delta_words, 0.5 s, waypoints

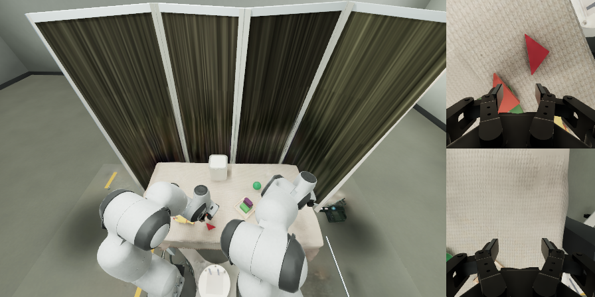R 375 954 428, -1 100 0, -5 0 -100, 61. L -115 1088 441, 0 100 0, -53 0 -85, 46. Camera 1147, 0 72 69, 100 0 0

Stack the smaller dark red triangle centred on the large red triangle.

R right 0 tipaway 0 open 1 L right 25 down 6 near 55 ccw 10 open 1
